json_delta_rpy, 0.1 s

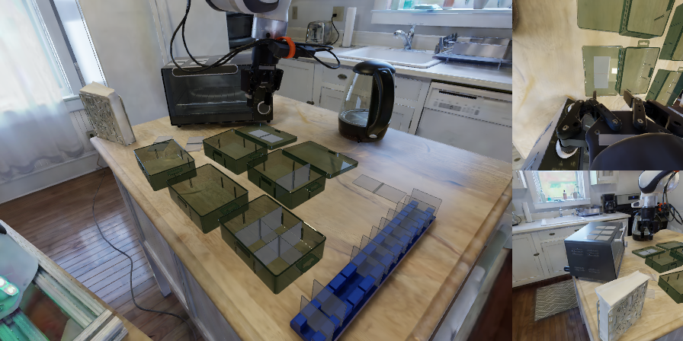R 662 -163 125, -13 12 -98, -95 28 16, 66. Camera 9 -560 384, 71 45 -54, 52 -85 -4

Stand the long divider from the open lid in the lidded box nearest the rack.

{"arm": {"position": {"x": 0.0, "y": 0.0, "z": -8.2}, "rotation": {"roll": 0.1, "pitch": 0.1, "yaw": -0.1}}}
